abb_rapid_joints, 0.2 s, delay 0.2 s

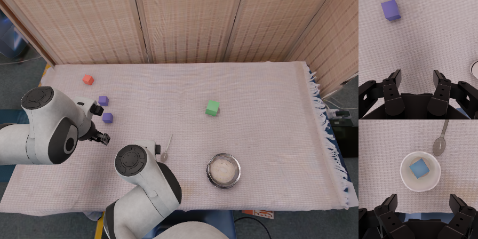R joints -12 -2 54 -150 3 151 -6, 334 41 119, 2 2 -100, 1 -100 -2, 85. L joints -16 -3 16 -145 -1 143 -30, 458 243 150, 1 -2 -100, -25 -97 2, 54. Camera 245 -70 858, 39 1 -92, 3 -100 0
T_ROB_R: MoveAbsJ [-12.4,-1.6,53.7,-149.6,2.7,150.6,-6.4], vmax, fine, tool0;
T_ROB_R: g_MoveTo 85.0;
T_ROB_L: MoveAbsJ [-16.1,-2.7,15.9,-145.1,-1.3,143.2,-29.9], vmax, fine, tool0;
T_ROB_L: g_MoveTo 53.8;

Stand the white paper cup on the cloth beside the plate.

T_ROB_R: MoveAbsJ [-12.4,1.0,54.3,-147.8,-1.5,148.4,-3.0], vmax, fine, tool0;
T_ROB_R: g_MoveTo 84.9;
T_ROB_L: MoveAbsJ [-15.4,-1.5,16.4,-143.3,0.9,141.8,-29.8], vmax, fine, tool0;
T_ROB_L: g_MoveTo 54.1;
